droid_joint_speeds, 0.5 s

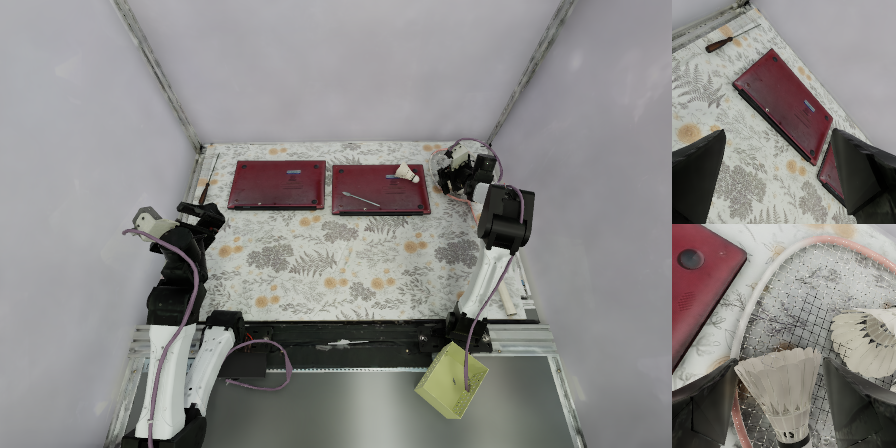R joints -15 127 78 13 -30 -34, 556 -376 40, 81 32 -50, 46 -86 20, 67. L joints -4 28 49 -36 -26 -45, 220 344 314, 90 38 -22, 43 -66 61, 87. Camera -185 6 982, 50 2 -86, 0 -100 -2

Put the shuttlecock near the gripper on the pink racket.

[0.01, -0.03, 0.02, -0.05, 0.00, 0.00, 0.22, 0.00, 0.00, 0.00, 0.00, 0.00, 0.00, 0.00]
